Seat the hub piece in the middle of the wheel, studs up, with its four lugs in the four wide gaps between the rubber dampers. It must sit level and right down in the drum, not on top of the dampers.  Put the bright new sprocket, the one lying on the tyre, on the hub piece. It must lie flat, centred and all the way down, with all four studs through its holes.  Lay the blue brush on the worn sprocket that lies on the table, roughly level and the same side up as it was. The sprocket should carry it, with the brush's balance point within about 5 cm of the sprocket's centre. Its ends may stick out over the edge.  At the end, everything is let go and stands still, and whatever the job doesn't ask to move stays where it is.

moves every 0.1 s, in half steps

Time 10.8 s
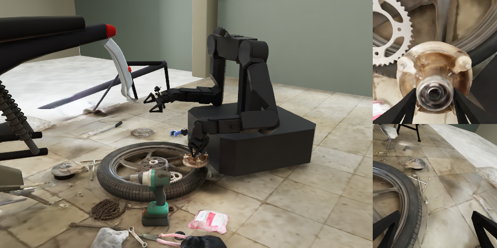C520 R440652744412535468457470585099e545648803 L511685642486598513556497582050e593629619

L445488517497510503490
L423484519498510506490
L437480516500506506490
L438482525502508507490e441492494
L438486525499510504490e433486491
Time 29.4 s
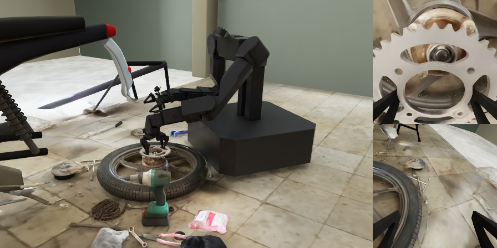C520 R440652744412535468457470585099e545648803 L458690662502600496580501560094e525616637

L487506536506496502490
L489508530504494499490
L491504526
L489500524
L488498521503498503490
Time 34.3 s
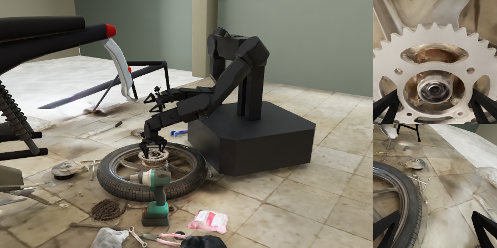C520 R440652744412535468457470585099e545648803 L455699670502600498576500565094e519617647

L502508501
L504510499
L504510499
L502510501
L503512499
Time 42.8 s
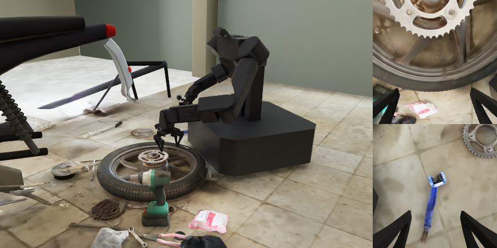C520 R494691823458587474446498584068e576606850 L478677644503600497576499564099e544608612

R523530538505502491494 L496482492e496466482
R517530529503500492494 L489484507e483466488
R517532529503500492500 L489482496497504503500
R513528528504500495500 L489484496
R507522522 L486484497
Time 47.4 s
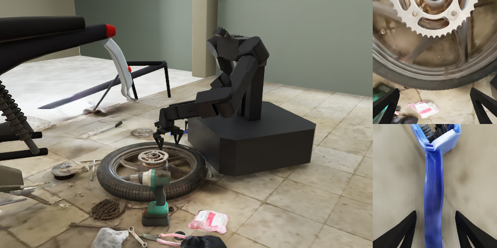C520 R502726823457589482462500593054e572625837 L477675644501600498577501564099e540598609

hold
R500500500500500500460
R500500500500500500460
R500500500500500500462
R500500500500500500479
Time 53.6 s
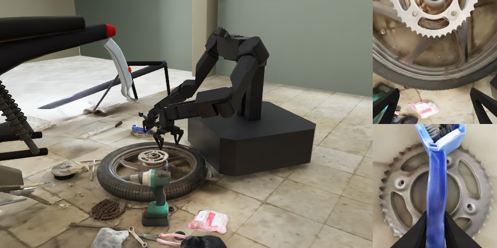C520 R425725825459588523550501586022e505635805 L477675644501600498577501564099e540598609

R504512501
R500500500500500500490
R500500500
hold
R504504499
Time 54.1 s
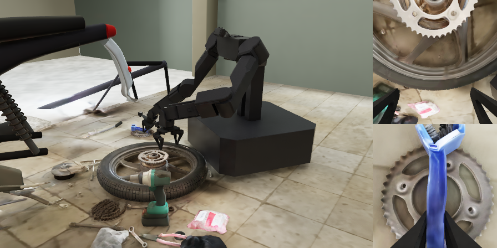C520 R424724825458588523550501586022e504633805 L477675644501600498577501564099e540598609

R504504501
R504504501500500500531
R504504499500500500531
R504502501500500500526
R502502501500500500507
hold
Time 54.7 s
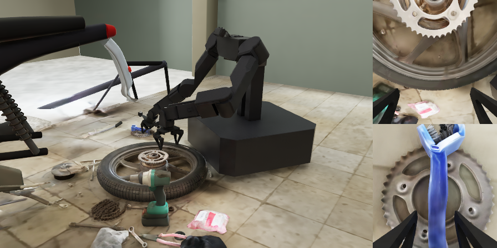C520 R424724825458588523550501586051e505634805 L477675644501600498577501564099e540598609

hold
R504502501
R502474501
R500448500
R494420492502498507500
R494410476499498508500
R498398463498496512500
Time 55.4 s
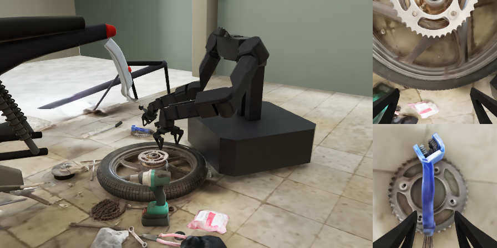C520 R427712828462589525552498586051e515638808 L477675644501600498577501564099e540598609

R513394462499496510500
R506432472499496508500
R493470478499496508500
R498498482
R502502484
R500502483
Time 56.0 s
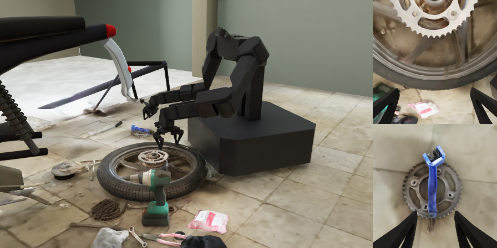C520 R429699825459588525550499586051e524641810 L477675644501600498577501564099e540598609

R500500483
R500502487
R500500494
hold
hold
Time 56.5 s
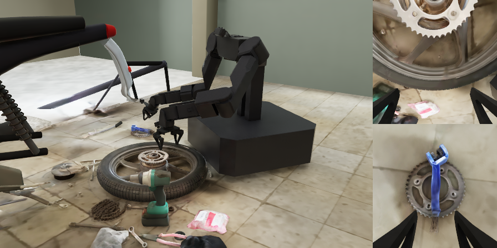C520 R429699823458588524550500587051e524642809 L477675644501600498577501564099e540598609

hold
hold
hold
hold
hold
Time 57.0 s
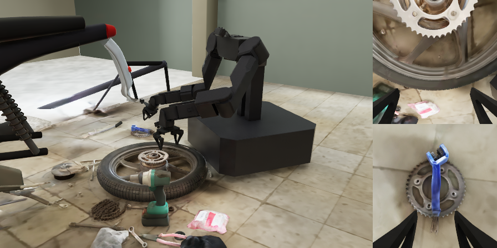C520 R429699823458588524550500587051e524642809 L477675644501600498577501564099e540598609

hold
hold
hold
hold
hold
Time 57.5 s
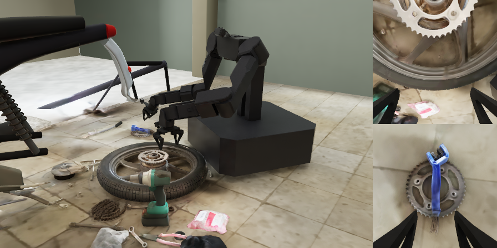C520 R429699823458588524550500587051e524642809 L477675644501600498577501564099e540598609

done
